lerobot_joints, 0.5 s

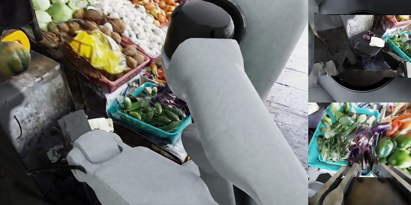R joints -15 12 -87 127 72 4 42, 267 -240 -25, 54 15 -83, 28 -96 1, 15. L joints 139 -49 -71 -136 -44 16 8, 294 340 138, 76 -21 -61, -27 -96 -2, 98. Camera -181 541 687, 48 -58 -66, -77 -63 0
{"right_j1.pos": -15.4, "right_j2.pos": 12.4, "right_j3.pos": -86.9, "right_j4.pos": 126.8, "right_j5.pos": 71.5, "right_j6.pos": 4.3, "right_j7.pos": 42.3, "right_grip.pos": 16, "left_j1.pos": 138.9, "left_j2.pos": -49.3, "left_j3.pos": -71.1, "left_j4.pos": -136.0, "left_j5.pos": -44.0, "left_j6.pos": 15.7, "left_j7.pos": 8.4, "left_grip.pos": 100}

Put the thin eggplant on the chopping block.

{"right_j1.pos": -16.2, "right_j2.pos": 11.3, "right_j3.pos": -83.1, "right_j4.pos": 129.9, "right_j5.pos": 72.4, "right_j6.pos": 0.7, "right_j7.pos": 42.8, "right_grip.pos": 0, "left_j1.pos": 138.9, "left_j2.pos": -49.3, "left_j3.pos": -71.1, "left_j4.pos": -136.0, "left_j5.pos": -44.0, "left_j6.pos": 15.7, "left_j7.pos": 8.4, "left_grip.pos": 100}
